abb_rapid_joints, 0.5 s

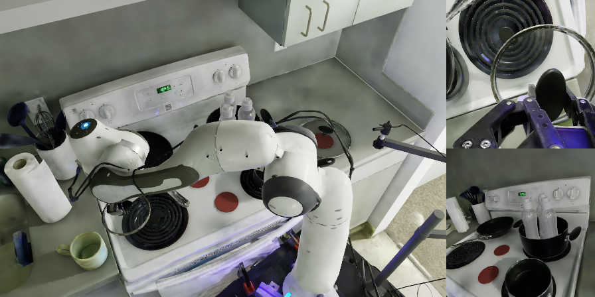R joints 28 9 12 -100 -2 106 -19, 464 373 200, -4 -4 -100, -84 54 2, 36. Camera -173 477 1147, 51 -39 -76, -61 -79 0
MoveAbsJ [27.8,9.3,11.9,-99.9,-1.9,106.3,-18.6], vmax, fine, tool0;
g_MoveTo 35.8;

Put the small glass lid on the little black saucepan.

MoveAbsJ [23.8,-5.2,7.9,-117.6,1.1,110.9,-12.9], vmax, fine, tool0;
g_MoveTo 0.0;
